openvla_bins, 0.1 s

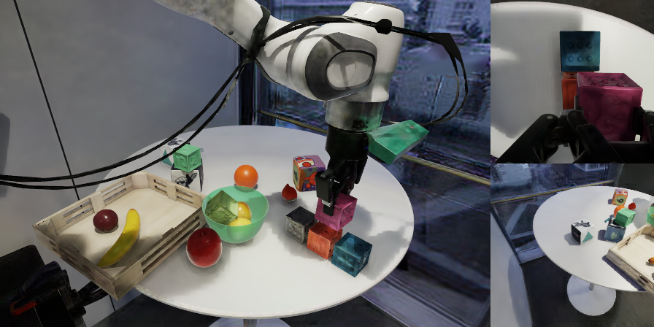R 177 81 589, -2 89 46, -73 30 -61, 45. Camera 494, 0 -88 -48

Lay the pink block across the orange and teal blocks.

128 131 129 128 128 128 16
